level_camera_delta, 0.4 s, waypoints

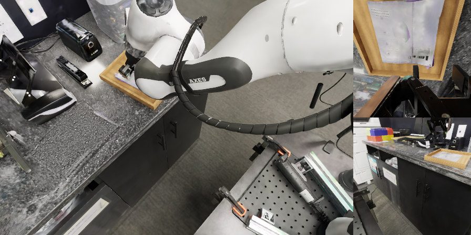R -140 591 514, -29 91 31, -55 11 -83, 49. Camera 715, 0 87 49, 100 0 0

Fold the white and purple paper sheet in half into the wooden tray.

R524483483498499497502
